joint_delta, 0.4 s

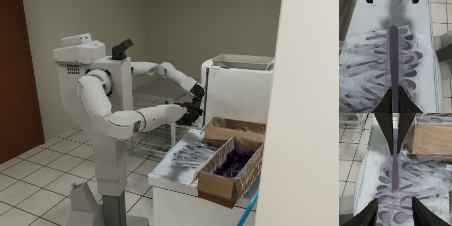R joints -77 -54 90 117 -66 -33 19, 498 5 244, 14 74 -65, 98 -19 0, 41. L joints 78 57 -90 -106 36 24 60, 516 106 211, -13 -57 -81, -98 21 1, 7. Torso joints -168. Base. Head 6 55. Camera 695 -1642 917, -17 92 -34, 98 18 0

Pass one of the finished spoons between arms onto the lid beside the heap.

R507500494500502498501499 L501498500500498500501493 B500500500 E500500
